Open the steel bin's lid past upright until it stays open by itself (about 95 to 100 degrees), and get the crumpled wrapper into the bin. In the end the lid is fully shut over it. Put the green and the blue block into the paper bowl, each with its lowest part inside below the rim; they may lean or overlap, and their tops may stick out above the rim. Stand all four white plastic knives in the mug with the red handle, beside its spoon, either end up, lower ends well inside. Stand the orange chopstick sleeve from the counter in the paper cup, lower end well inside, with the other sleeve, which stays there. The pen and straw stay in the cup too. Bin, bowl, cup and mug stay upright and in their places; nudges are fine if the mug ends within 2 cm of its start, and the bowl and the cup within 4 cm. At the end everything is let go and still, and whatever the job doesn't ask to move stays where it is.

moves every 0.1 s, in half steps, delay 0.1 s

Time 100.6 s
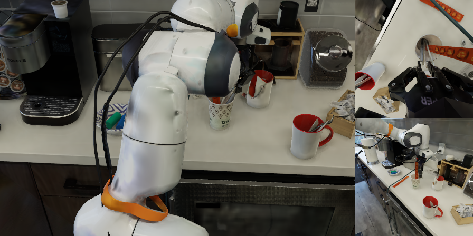C538 R546692531500600501447499585025e502601421

R501502506
R501498506
R501496506
R502496504
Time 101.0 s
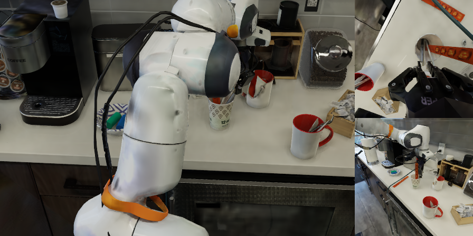C538 R546693531500600501447499585025e502601421

R502498502
R502498500
R500500500
hold
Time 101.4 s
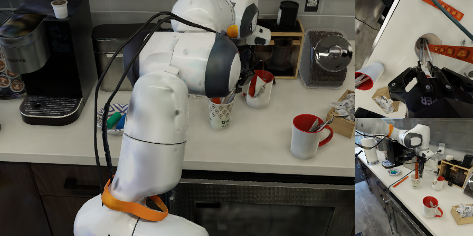C538 R546693532500600501447499585025e502602421

hold
hold
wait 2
R500500498498500500488
R500500498498500500488
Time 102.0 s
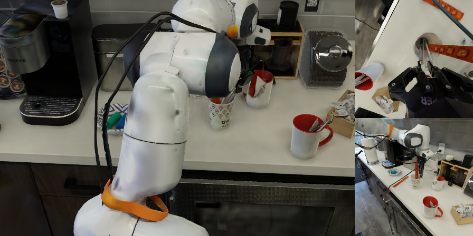C538 R546693532500600501447499585022e502602422

R498502502498500500491
R499504506
R497506508
R497508508
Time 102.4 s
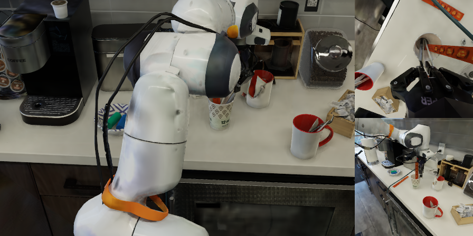C538 R546693532500600500447500585013e503602422

R499506506
R498504504
hold
hold
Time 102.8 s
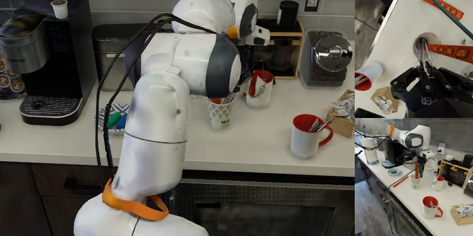C538 R546694533500600500447500585013e503603423

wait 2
R498500500500510500500
R500500500500520500500
R500500500500526500500
R498500500500530500500
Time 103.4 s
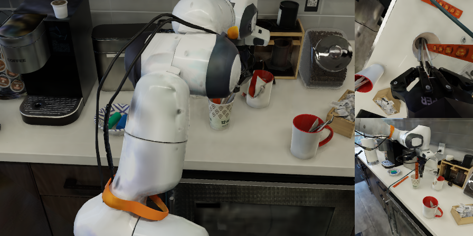C538 R546694533500600500453500588013e503603423

R498500500500522500487
R500500500500512500487
R500500498500506500490
R502500498500502500495
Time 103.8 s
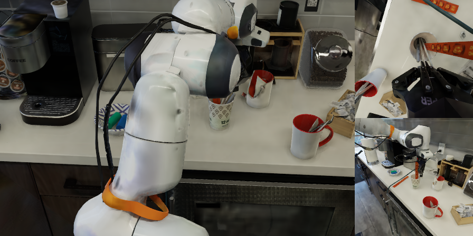C538 R546694533500600500461500592005e503603423

R504484500500502500495
R506470499500502500495
R506452503
R506440503
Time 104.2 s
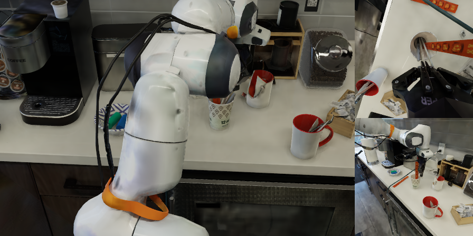C538 R547691533500600500462500592005e503603423

R508430503
R508426503
R508420503
R508416503
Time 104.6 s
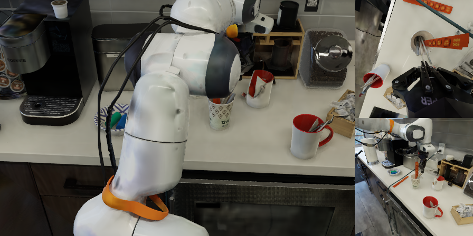C538 R548681534500600500462500593005e503603423

R511412505
R511408505
R512406501
R514406499
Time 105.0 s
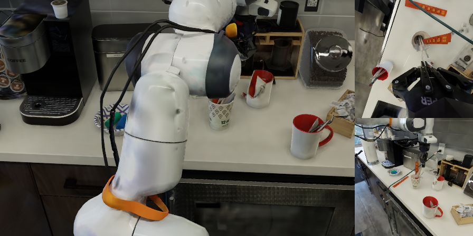C538 R549668533501600499463501593005e503603423

R523408465506492499496
R529408435510488495496
R553410390513478489496
R569410350516472482496
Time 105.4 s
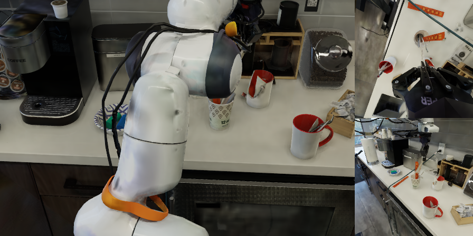C538 R554654529503600502461499592005e502599417

R600432337520468476496
R619460333521466474496
R638508359519464472496
R651544388519464470496
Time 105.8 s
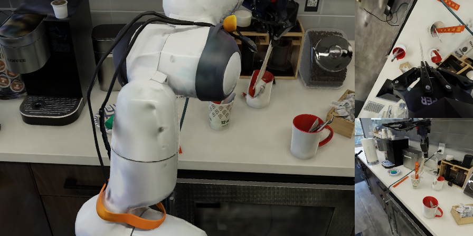C538 R574642510515598512449497586005e500589402

R637576429515468474496
R622590459512472479496
R581584482508480485496
R548572495507486491496
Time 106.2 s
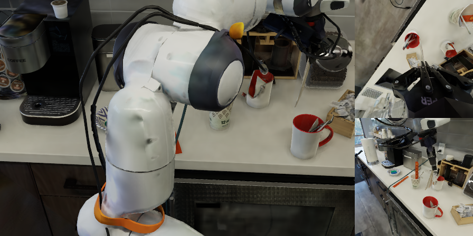C538 R595653501525595519440500580005e501586396

R520546502506490495496
R506524501506492497496
R502508500506492497496
R500502496506492497496
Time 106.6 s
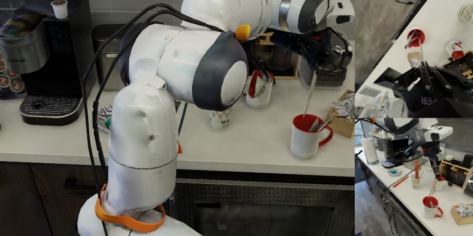C538 R598658502526595520438501579005e502587397

R500502496506494499496
R500502496506494499496
R497502494504496500496
R495502492
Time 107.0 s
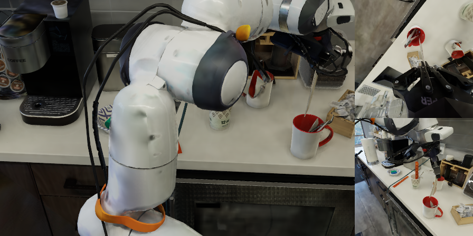C538 R598659502526594521437500577005e502587397

R493498493
R493496495
R496496496
hold
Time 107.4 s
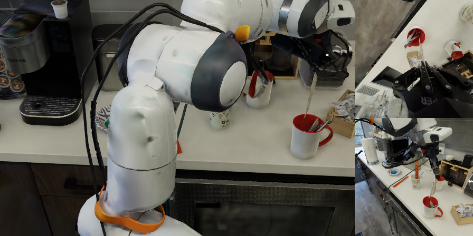C538 R597658501526594522436499577005e502587396

hold
hold
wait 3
R504520500502500498496
R504538498504500498496
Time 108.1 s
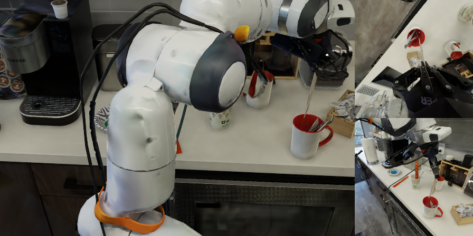C538 R597658501526594523436499577005e502586395

R504562496
R501578494502500498496
R499586494
R498590496
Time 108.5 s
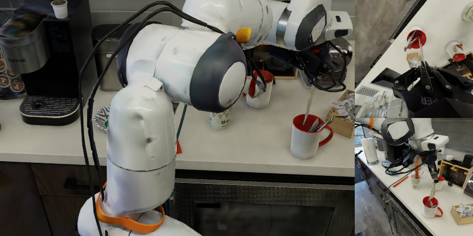C538 R597668500527593524436499577005e502587396

R498588498
R498584500
R500570502
R500556504
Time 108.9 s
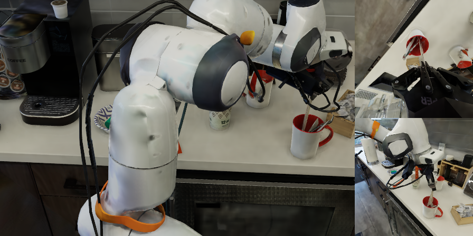C538 R596680499527593524436499576005e503588397

R502534504
R503518506
R503506506502502500522
R503502506502502500522
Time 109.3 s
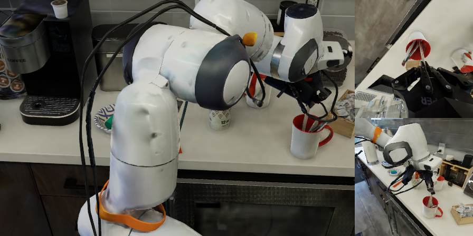C538 R596684499527593524435499576006e504588399

R503502506502500500520
R503504506500500500510
R502504504
R502504504
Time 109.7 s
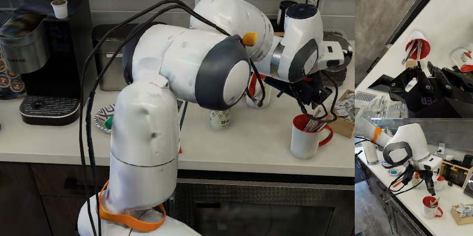C538 R596684499527593524436499577026e504588399

R502502504
R502502504
R502500504
R502498504
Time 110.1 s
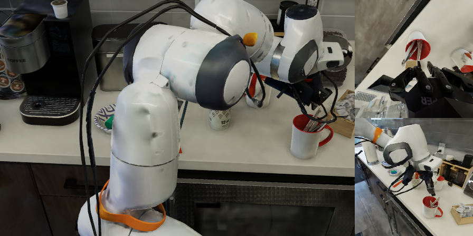C538 R597685499527593524436499576026e504588399

R502498504
R502498504
R502498504
R502498504
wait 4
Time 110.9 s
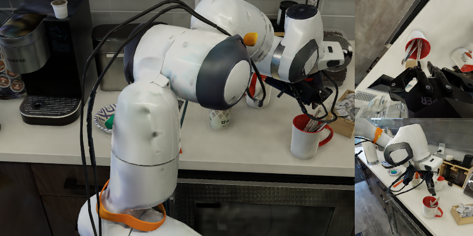C538 R597685500528593524436499576026e504589399

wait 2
R493474495
R491450493
R465418490
R436392487496498500500
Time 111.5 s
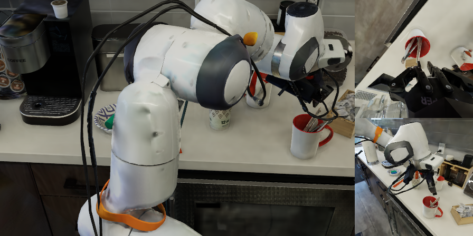C538 R597681501528593525436499576026e503588398

R381388492488490501500
R339396497480484500500
R310420506468474499500
R302444511462466498500
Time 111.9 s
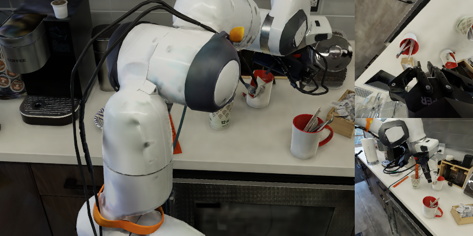C538 R578666503524595521428503570026e497585393

R307468518456462499510
R316484525454458499510
R325500534454456501513
R332512546452454503505
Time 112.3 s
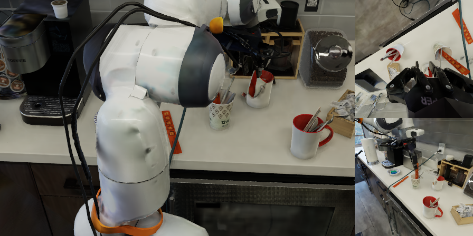C538 R546662508519598506415513550038e491584393

R341530559452452505509
R348542570452450507505
R358560581455450511510
R364574589455450513505
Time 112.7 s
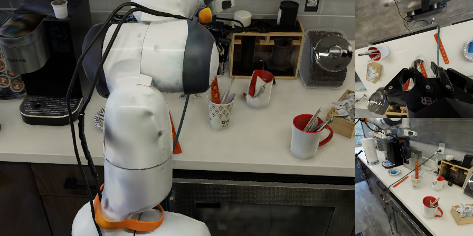C538 R518668516514598488404516523047e490590406

R377592595457452517505
R384606601458452520500
R402626601462458520500
R416642601468464519500
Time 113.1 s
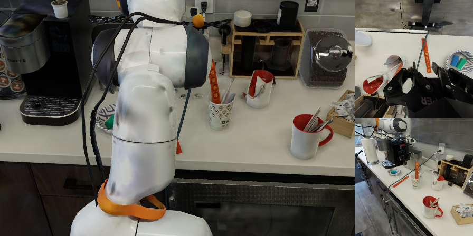C538 R498683527509595470400508495052e488606428

R443640592480474516500
R465622590491484511500
R488570576503492506500
R499536552506498501500
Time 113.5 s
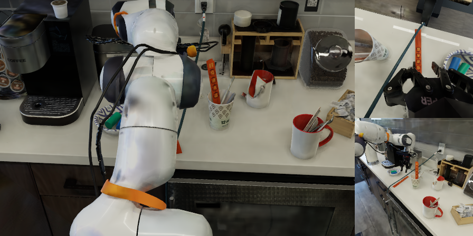C538 R489709536506591459402498482052e486629444

R503510528
R501496514
R501490508
R500488504
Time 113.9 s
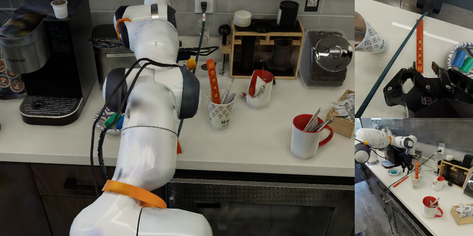C538 R490711539505592461402498482052e486636447

R500492502
R500494500
R500494500
hold
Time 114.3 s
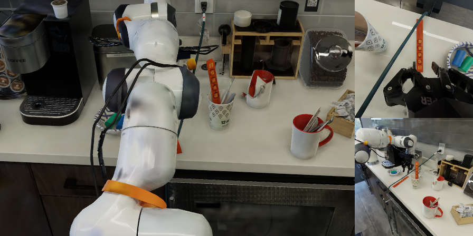C538 R490710539505592461402498482052e486637447

hold
hold
R504502500
hold
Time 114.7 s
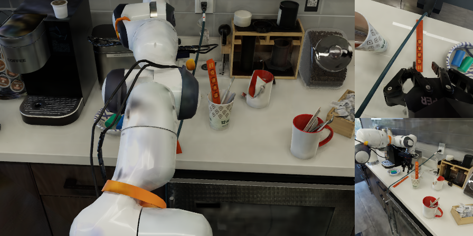C538 R490710539506592461402499482052e486637448

hold
hold
hold
hold
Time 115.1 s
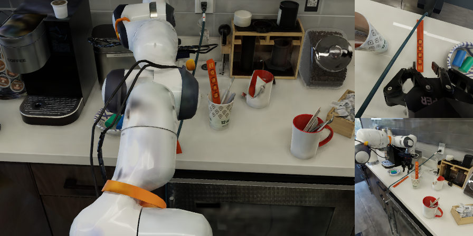C538 R490710539507592461402499482052e486637448

R500522496
R501546494
R503566490
R505580489
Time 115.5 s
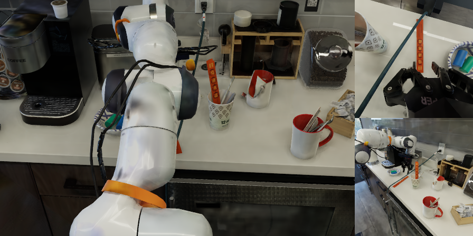C538 R489714539507592461402500482052e486637448

R507570487
R509556489
R509538491
R507526493
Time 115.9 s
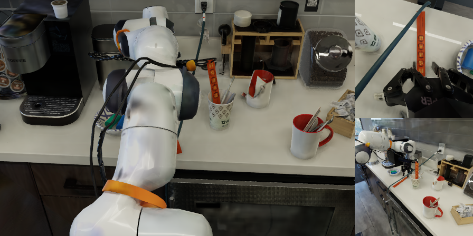C538 R489723538507591460402500482052e486638448

R507520493
R508516495
R508512495
R508508495
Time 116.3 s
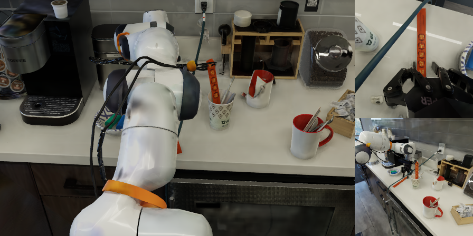C538 R489725538507592460402500482052e486637448

R508506495502500502460
R508506495502500502460
R508508495502500500460
R508508495502500500461e507482493
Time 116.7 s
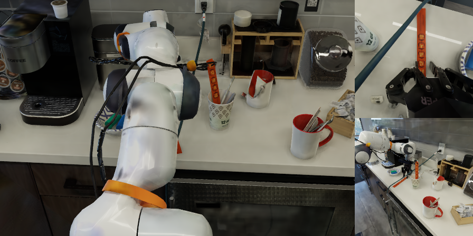C538 R489725538507592461402500482030e486637448

R509510493502500500471
R509510493502500500480
R509510493502500502483
R507510493502500502483
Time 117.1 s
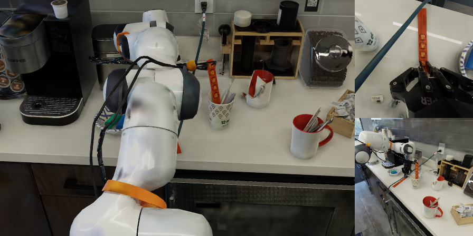C538 R489725538507592461402500482017e487637447

R507510493502500502483
R507510493
R505510489
R501510488
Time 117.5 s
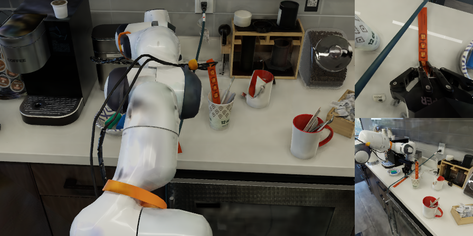C538 R491725539506593463402500482017e487636447

R499510488
R499510488
R497510490
R497510492
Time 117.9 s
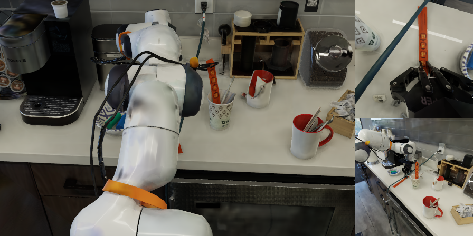C538 R491725538507593463402500482017e488634446

R497510492
R497510492
R492500497498502500490
R488490501500504500490
R472488501500508500490
R456488501500514500490
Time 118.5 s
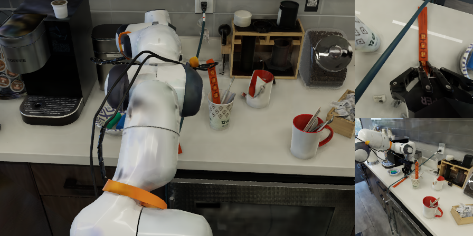C538 R490725538507593463401500483017e487634446

R439484498500518500490
R429482497500520502490
R431464497500516502490
R439446496500512504490
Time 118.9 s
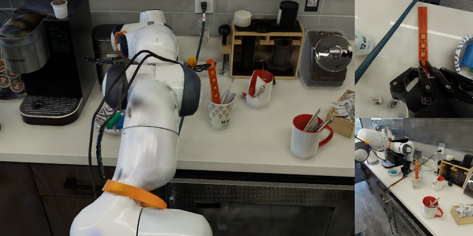C538 R484724537505593463400501490017e486633446

R465410492503506506490
R487378487505504508490
R520340478518504518490
R543316467531502527490
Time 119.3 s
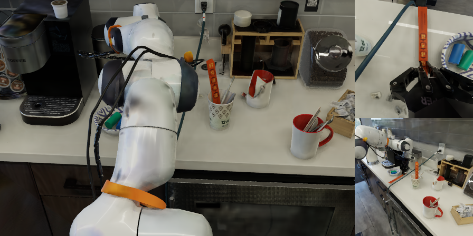C538 R481714538503594466400501492017e487624441

R564306459551498541490
R579304447565494547490
R585314429575488546490
R582346399575486542490
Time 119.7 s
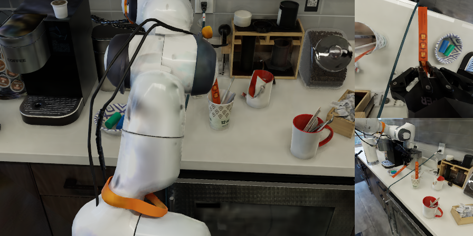C538 R494679544483599503402483488017e493602422

R574392378574484534490
R569424374573484529490
R576430385579488522490
R587400408588492515490
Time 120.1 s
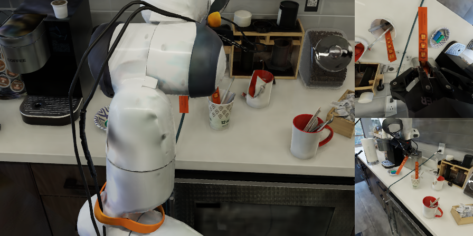C538 R507661531465586538407474473017e491585395

R600354433599498506490
R605322445605504501490
R600326453596508496490
R596340458588508495490
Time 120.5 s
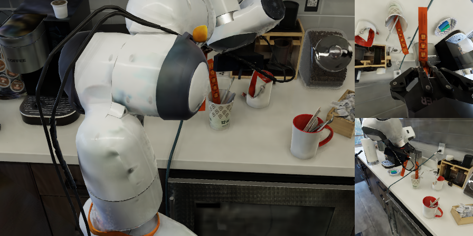C538 R524646521464558573407484467017e484581377

R585384467570506495490
R578418478558504494490
R554470494546500495490
R535506508538498498490
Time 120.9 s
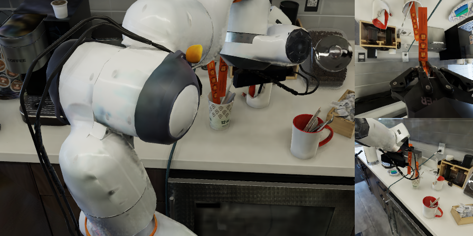C538 R537640513470539587405494470017e482580370

R518512520530496497490
R511508531526494497490
R510480537522494498490
R510456537520494498490
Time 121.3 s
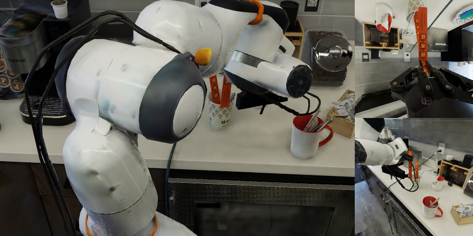C538 R538651511471534589404495471017e484580371

R510440537520494496490
R510432535520494496490
R510430535520494496490
R510430535520494498490
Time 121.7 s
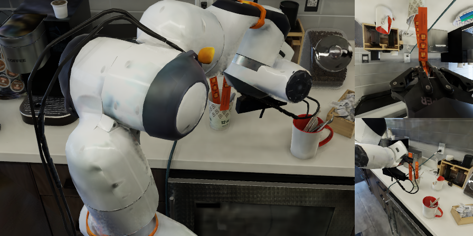C538 R537652511471533590405496470017e485580373

R511436533518496498490
R513452529512498497490
R508472523508498497490
R506490515
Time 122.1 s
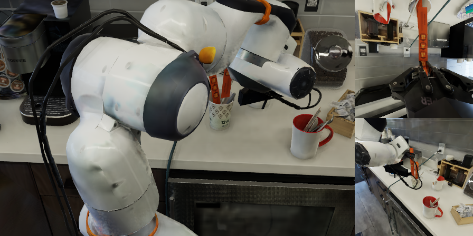C538 R539644515470527591405499469017e486580373

R503502508
R502506502
R500504498
hold
